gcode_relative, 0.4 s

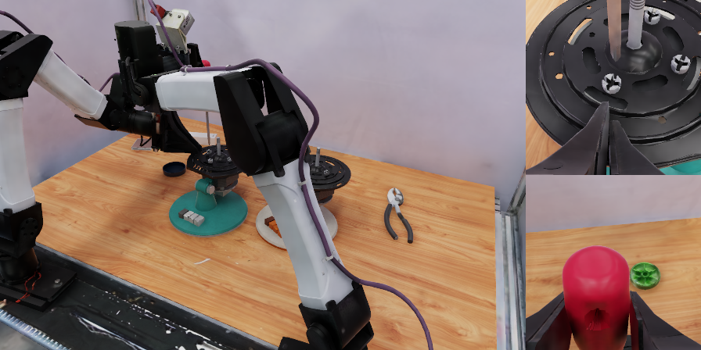R 382 86 317, 97 -26 -1, -26 -97 1, 28. L 374 124 146, 18 -97 -14, -98 -18 -1, 0. Camera -369 -308 585, 81 28 -52, 33 -94 1

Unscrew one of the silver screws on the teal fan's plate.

T1 G91 G1 X0.5 Y2.4 Z-6.1 A-0.2 B0.1 C-0.2 S0.0
